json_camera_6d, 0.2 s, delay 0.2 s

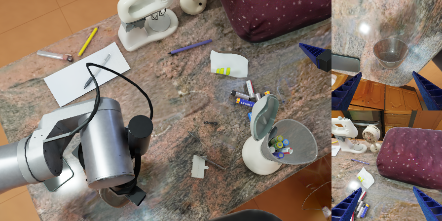R 338 -172 736, -50 -45 74, 79 -59 17, 103. L -121 156 740, -8 37 92, 80 58 -16, 103. Camera 886, 0 -26 -97
{"right": {"position": [0.338, -0.172, 0.736], "rotation": [-0.357, -0.672, -0.649, 0.792, -0.586, 0.173], "gripper": 0.103}, "left": {"position": [-0.121, 0.156, 0.740], "rotation": [0.597, -0.725, 0.345, 0.798, 0.581, -0.161], "gripper": 0.103}}

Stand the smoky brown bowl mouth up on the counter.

{"right": {"position": [0.338, -0.172, 0.736], "rotation": [-0.357, -0.672, -0.649, 0.792, -0.586, 0.173], "gripper": 0.103}, "left": {"position": [-0.114, 0.162, 0.739], "rotation": [0.606, -0.699, 0.380, 0.787, 0.598, -0.154], "gripper": 0.103}}
